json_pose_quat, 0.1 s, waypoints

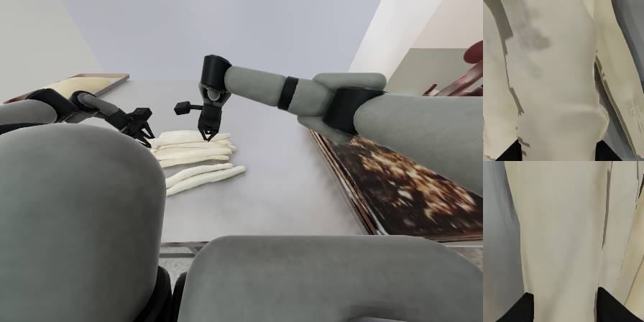R 500 186 105, 3 30 -95, 100 1 4, 29. L 491 400 85, 6 -48 -87, -99 6 -10, 33. Base. Camera 66 61 422, 70 0 -72, 0 -100 0
{"right": {"position": [0.500, 0.186, 0.105], "rotation": [0.092, -0.694, -0.704, -0.119], "gripper": 0.029}, "left": {"position": [0.491, 0.400, 0.085], "rotation": [0.148, 0.655, -0.713, 0.203], "gripper": 0.033}, "base": [0.000, 0.000, 0.000]}

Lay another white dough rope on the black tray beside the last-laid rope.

{"right": {"rotation": [0.093, -0.692, -0.707, -0.117], "gripper": 0.028}, "left": {"position": [0.491, 0.400, 0.086], "rotation": [0.151, 0.656, -0.712, 0.202], "gripper": 0.031}, "base": [0.000, -0.015, 0.000]}
